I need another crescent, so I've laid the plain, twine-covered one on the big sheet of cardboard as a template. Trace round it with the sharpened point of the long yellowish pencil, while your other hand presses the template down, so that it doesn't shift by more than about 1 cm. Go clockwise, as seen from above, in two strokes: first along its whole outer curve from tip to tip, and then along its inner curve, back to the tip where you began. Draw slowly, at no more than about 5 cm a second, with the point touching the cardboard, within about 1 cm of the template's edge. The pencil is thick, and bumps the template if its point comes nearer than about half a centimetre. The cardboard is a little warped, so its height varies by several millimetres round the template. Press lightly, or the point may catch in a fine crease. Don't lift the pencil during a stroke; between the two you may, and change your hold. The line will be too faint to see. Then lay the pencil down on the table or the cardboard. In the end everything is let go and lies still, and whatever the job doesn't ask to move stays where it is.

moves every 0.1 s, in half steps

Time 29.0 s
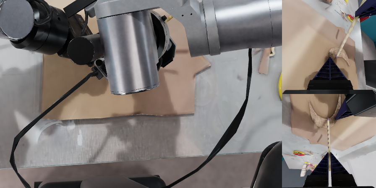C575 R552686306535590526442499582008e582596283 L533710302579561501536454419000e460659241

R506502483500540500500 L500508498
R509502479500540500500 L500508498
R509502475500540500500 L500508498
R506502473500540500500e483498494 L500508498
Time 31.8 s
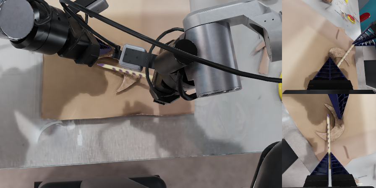C575 R556704284493600502526500596008e612600286 L533710302579561501536454419000e460659241

R483496508500484498500 L500508498
R481496509499484496500 L500508498
R481498509499484496500 L500508498
R481498509502484498500e482512502 L500508498
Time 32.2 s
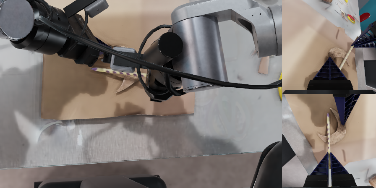C575 R553704285496600501514500599008e608600286 L533710302579561501536454419000e459659240

R487486506502492500500e494504501 L500492498
R490476501 L500478498
R498480512501500506500 L482458498508502499500
R503490524502500512500 L468442502514504498500
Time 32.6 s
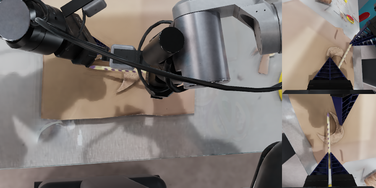C575 R552701287493600502512499599008e610600286 L530705301579562501536456418000e457657239

R502496518501502510500 L474458504510504499500
R506504525501500510500 L468466502514506498500
R507512539502500514500 L449466499520508499500
R515516552502502516500 L437462499522506501500
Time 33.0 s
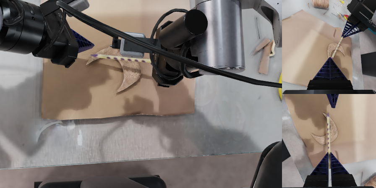C575 R554702293485599503511499599008e617601285 L521699301579561504532465412000e451654236

R514522555500502516500 L439466498520506499540
R514524555500502516500 L441472498520508499540
R511522549502504514500 L447478499518506500540
R507518539501504510500 L460480500514504500540
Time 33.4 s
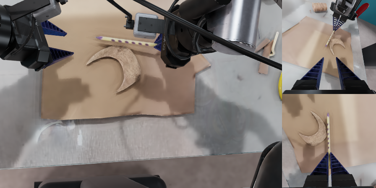C575 R557707303475597503512500599008e624605283 L509694300579561508527477407051e445651231

R501508522e511522494 L480488501508502501540
R500508514501502506500e511520494 L484490502508502499540
R498510512501500506500 L480490501510504499528
R502512514 L478492501508502499514
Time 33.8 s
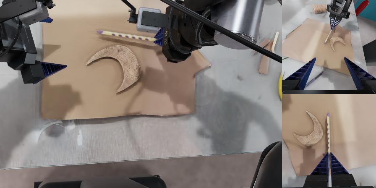C575 R557709306472596504512500599008e626609282 L504693300579561509525482405100e443650229

R499510510501500504500 L484492502506502499500e503506495
R499508504 L488492502e506508497
R501506504501502504500 L492492503506500499500
R499504508 L490494503506502499500
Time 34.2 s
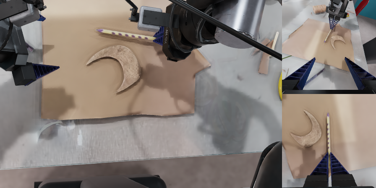C575 R557711307470595504512500599008e627610281 L501692299579561510524484404102e443651228

R501506508 L490494503506502499500
R499506508501500504500 L490492503506502499500
R496504503 L496494503
L500496502
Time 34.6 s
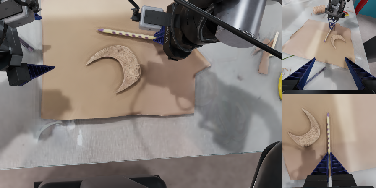C575 R558713308468595504512500599008e628611281 L499692299579560511523487404102e443650227

R496498503 L503496504
R498498502 L503496504
R498498502 L502494502
R498498502 L502496502
L502498502
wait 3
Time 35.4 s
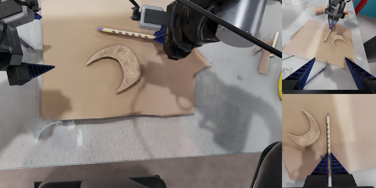C575 R557712308468595504512500599008e628611281 L499691300579560511523487404102e443650227

R500500500500500500516
R500500500500500500516
R500500500500500500511
hold
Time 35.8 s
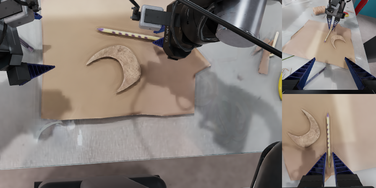C575 R557712308468595504512500599023e628611281 L500691300579560511523487404102e443650227

hold
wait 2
R500478500
R500458500
R504438501
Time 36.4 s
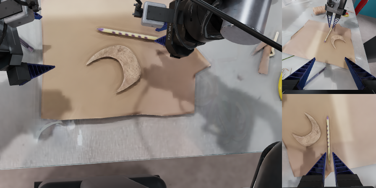C575 R557707308468595504513500599023e629608281 L500691300579560511523487404102e443650227

R510432499
R512438500500500498540
R512448498500500498540
R514458498502498500540
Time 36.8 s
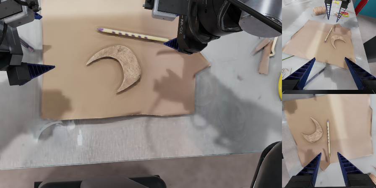C575 R560695308468595504513500599063e632601280 L500691300579560511523487404102e443650227

R514464498502498500540e521490489
R512474496500498500534e515496492
R508480497500498500518
R508490497
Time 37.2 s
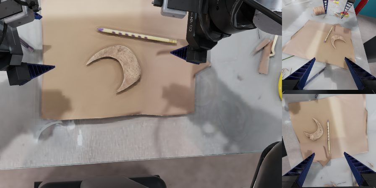C575 R562690308468595504513500599102e635600278 L500691300579560511523487404102e443650227

R502494500
hold
hold
hold
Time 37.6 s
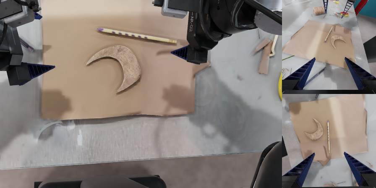C575 R562690308468595504512500599102e636599278 L500691300579560511523487404102e443650227

hold
hold
hold
hold
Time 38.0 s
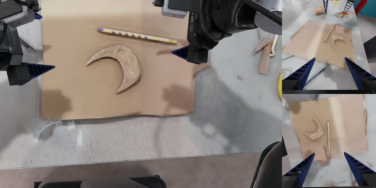C575 R562690308468595504512500599102e635599278 L500691300579560511523487404102e443650227

hold
hold
hold
hold
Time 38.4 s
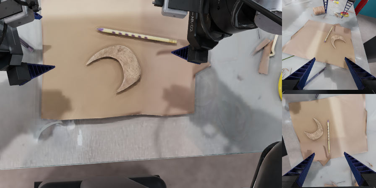C575 R562690308468595504512500599102e636599278 L500691300579560511523487404102e443650227

done
